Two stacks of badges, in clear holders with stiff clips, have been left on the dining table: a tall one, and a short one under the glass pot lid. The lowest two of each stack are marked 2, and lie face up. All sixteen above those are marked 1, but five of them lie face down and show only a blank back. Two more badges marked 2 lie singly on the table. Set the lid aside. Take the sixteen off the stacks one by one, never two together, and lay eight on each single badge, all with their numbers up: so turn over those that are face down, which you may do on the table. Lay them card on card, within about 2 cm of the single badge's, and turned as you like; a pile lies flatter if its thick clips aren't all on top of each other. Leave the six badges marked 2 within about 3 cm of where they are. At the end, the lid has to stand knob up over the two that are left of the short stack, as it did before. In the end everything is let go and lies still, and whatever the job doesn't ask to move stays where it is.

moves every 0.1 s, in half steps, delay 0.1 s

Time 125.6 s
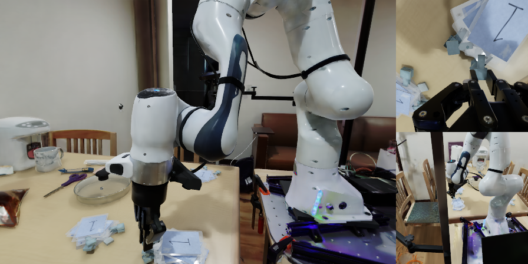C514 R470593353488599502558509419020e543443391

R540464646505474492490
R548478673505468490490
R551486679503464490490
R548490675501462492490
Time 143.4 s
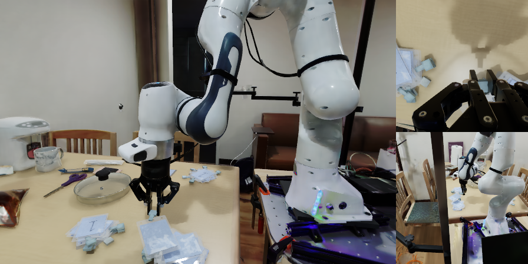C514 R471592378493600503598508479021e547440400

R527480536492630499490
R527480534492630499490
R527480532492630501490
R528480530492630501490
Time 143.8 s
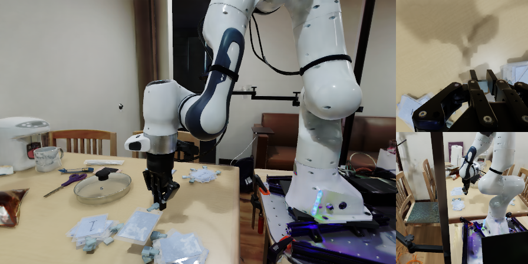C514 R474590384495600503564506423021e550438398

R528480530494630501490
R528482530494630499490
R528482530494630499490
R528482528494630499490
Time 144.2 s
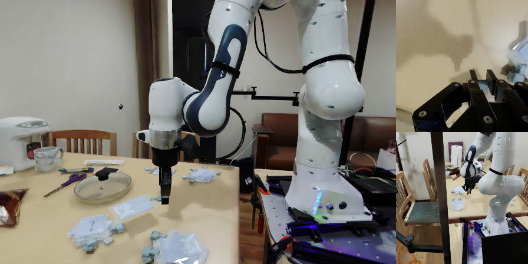C514 R476589389496600503503503400021e553437396

R530484529494630498490
R530484529494630498490
R532484529494630496490
R532484529494630496490
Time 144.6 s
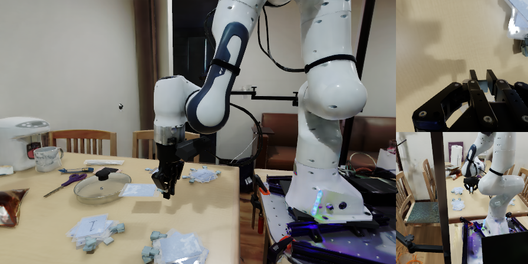C514 R479587394496600502434499425021e556435396

R534484527495630494490
R534478523485622487490
R534470521473612482490
R529454510450582474490
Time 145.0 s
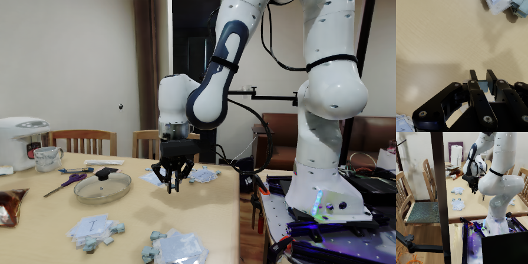C514 R482586398498600498404498471021e559434396

R524442506430554470490
R510430497412526473490
R497424490402508478490
R487428485395500481490
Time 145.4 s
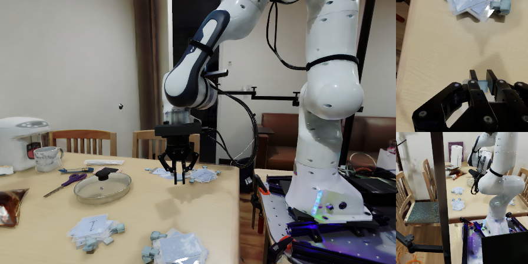C514 R487578400508593464400507496021e560434400

R482438480393496483490
R478452480391496485490
R474462480389496485490
R469468483387498486490
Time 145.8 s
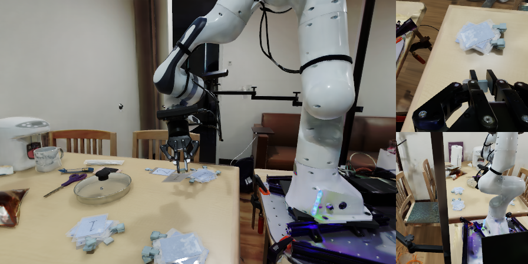C514 R489570399516565426401515492021e552441412

R467468487387498486490
R464470493393500489490
R464470497398500491490
R461484509420502497490e430646596
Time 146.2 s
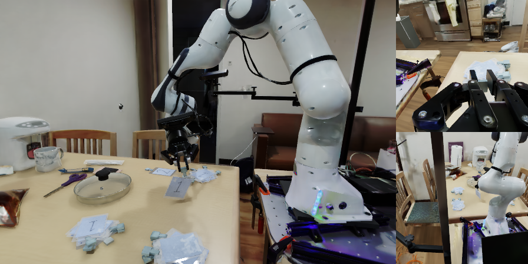C514 R489567398520522405403520484021e539456428

R460496523440502501490e447628576
R459500539459502505490
R457498553473500508490
R458504565483500511490
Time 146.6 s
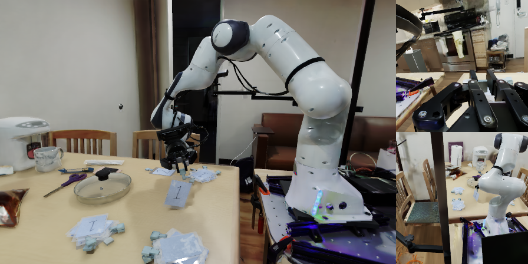C514 R487568400521501402404520480021e532470437

R460508573487498509490
R465514579489498509490
R471516582491496507490
R475522582497494508490
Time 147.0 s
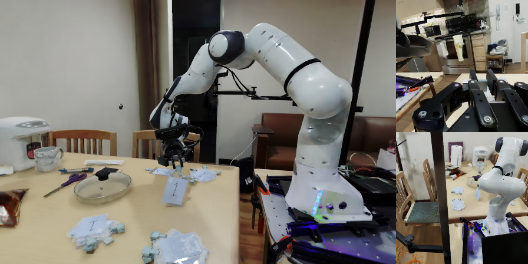C514 R483569409521499402404517479021e531477441

R477528584503492510490
R477532582513490513490
R477536582519488514490
R478538572535486519490
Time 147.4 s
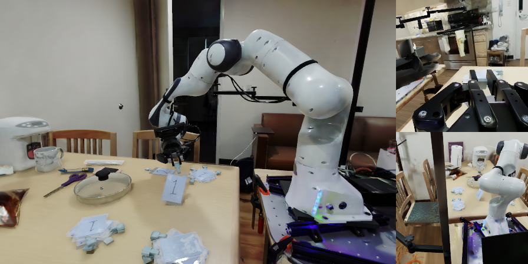C514 R481572421526507404404516476021e530481442

R479540564548484522490
R479542556562484527490
R482542549572482532490
R487540539575482534490
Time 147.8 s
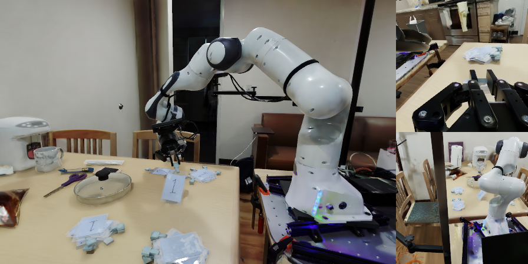C514 R479577430530533411405516474021e530476439

R493534532573482534490
R498532526571482536490
R504532522571482534490
R510534521569482534490
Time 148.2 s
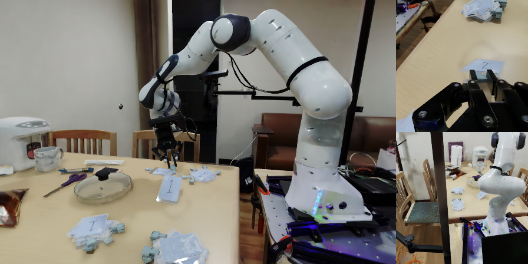C514 R475583437529569434405513473021e533462428

R512534519569484534490
R514540519570484532490
R514546519570486532490
R515548517564488529490
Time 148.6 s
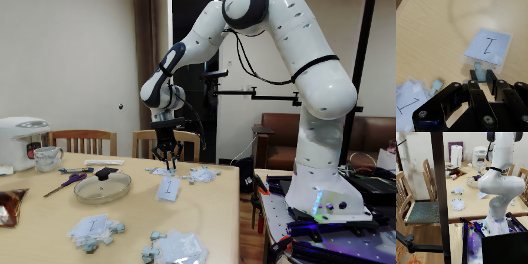C514 R474589442519592467405508470021e538451417

R515548513556490527490
R517544509541494519490
R517542507531496515490
R516540505521496510490
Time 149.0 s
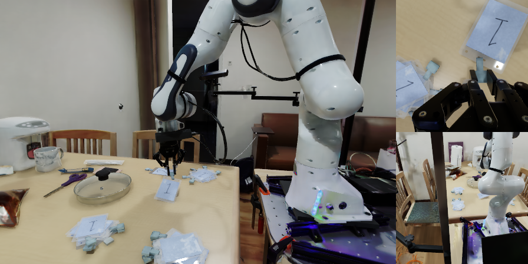C514 R473596446507600493405504468021e540447410

R514538505517496507490
R512530503510496503490
R510524501
R510520499
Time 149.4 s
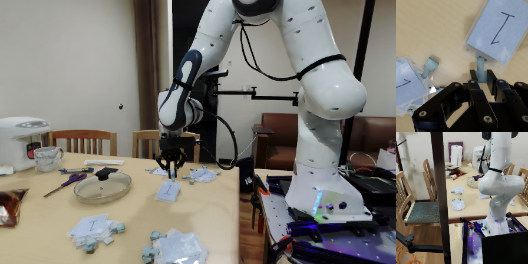C514 R474599447502600501405502467021e539447408

R510518499
R510518499
R510516497
R508516497
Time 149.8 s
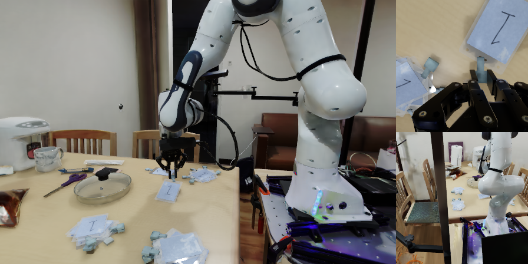C514 R474600447502600501406503467021e539447408

R506512497
R502506498
hold
R496498500
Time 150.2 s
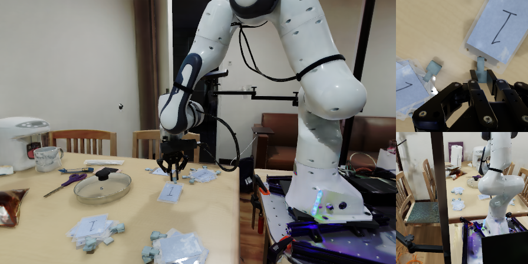C514 R476601446504600501406504467021e538448409

R496496500
R496496500
R496496500
R496496500
R496496500
R496498500
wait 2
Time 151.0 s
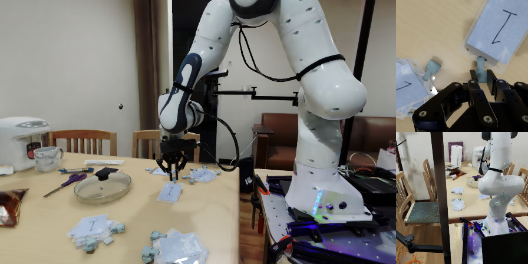C514 R475601447503600501406504466020e538448409

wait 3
R502480500
R502462500
R522444506498518502490
R545430512496536504490
R584436523494566505490
